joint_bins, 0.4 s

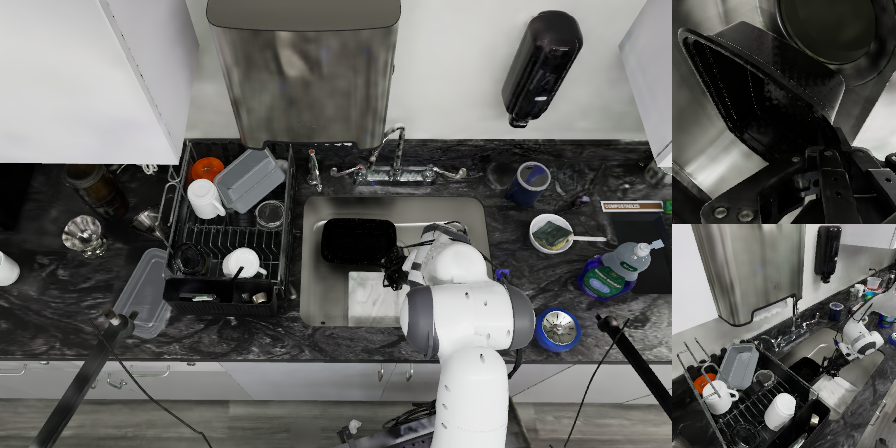R joints -18 48 0 -112 109 139 153, 620 -99 -87, 63 43 -64, -77 24 -59, 5. Camera 95 193 1330, 43 -13 -89, -29 -96 0

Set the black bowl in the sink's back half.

119 129 137 128 127 133 123 0
